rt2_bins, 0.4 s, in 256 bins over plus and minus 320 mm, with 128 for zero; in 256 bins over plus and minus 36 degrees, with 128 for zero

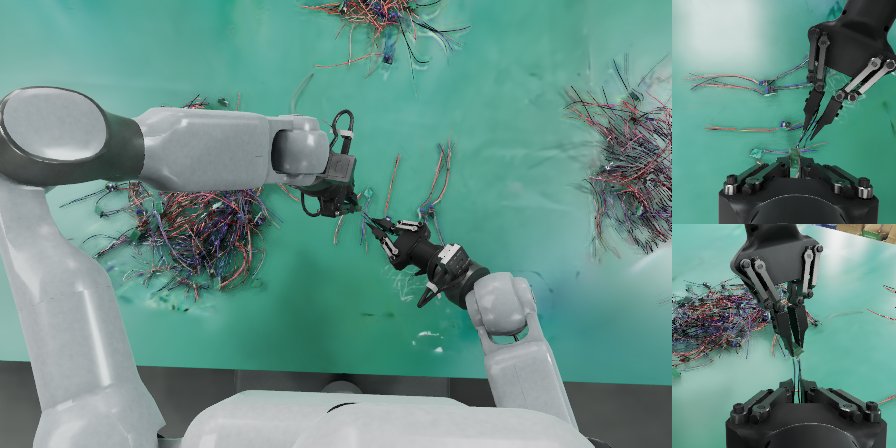R 366 -41 120, 49 64 -59, 79 -61 0, 11. L 391 -9 136, -6 -36 -93, -98 18 0, 11. Camera 145 17 1244, 19 1 -98, 4 -100 0

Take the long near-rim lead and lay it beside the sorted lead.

0 128 127 128 128 128 128 255 128 131 138 128 129 129 168
